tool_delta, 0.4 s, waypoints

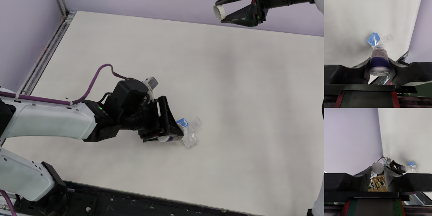R 146 398 544, -84 43 34, 36 90 -23, 39. L 22 639 339, 70 64 33, 70 -70 -12, 50. Camera 699, -1 84 55, 100 1 0

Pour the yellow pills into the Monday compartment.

R500500500500500500461 L504507496512495500457
